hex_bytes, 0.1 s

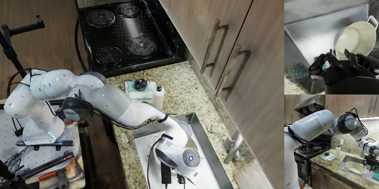R 180 1153 377, -1 98 18, 0 -18 98, 55. Camera 1149, 0 80 60, 100 0 0

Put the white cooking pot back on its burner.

7F780287C8008008005DF
